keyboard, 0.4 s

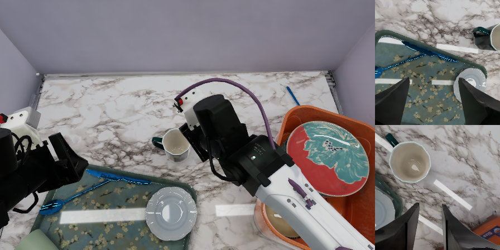R 37 563 248, -34 71 61, 78 -16 61, 31. L -265 521 167, 8 71 70, 95 -27 16, 70. Camera 772, 0 89 45, 100 0 0

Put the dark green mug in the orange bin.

R> a46 f16 w17 k3 e2 j3 L> r1
